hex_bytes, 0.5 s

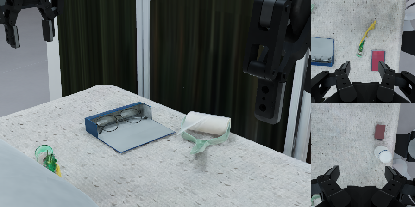R 126 152 371, -2 100 0, -69 -1 -73, 85. L -213 185 741, 2 100 -3, -73 -1 -69, 55. Camera 460, 0 39 92, 100 0 0

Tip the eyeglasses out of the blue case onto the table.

8008008008008008000005D83C9C2C7FE9EB873A45
